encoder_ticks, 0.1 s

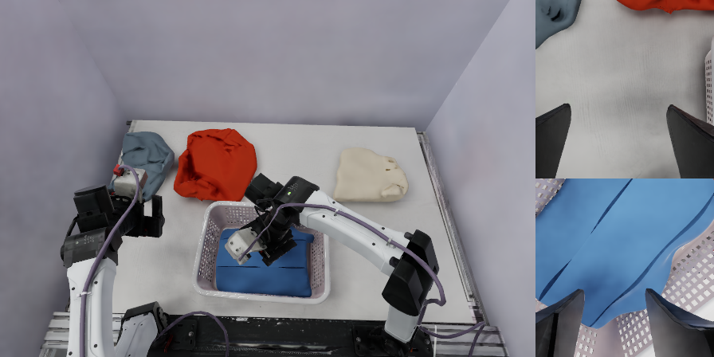R joints 54 108 98 -72 -20 -76, 204 20 150, -18 33 -93, 75 66 8, 56. L joints 18 52 51 -45 17 16, 249 342 194, 73 -8 -68, -11 -99 0, 88. Camera -89 23 926, 54 1 -84, 3 -100 1
2665,3273,3168,1233,1823,1180,56,2248,2640,2633,1538,2243,2236,88

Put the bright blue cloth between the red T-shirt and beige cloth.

2663,3271,3150,1250,1825,1181,57,2246,2642,2633,1538,2241,2232,88
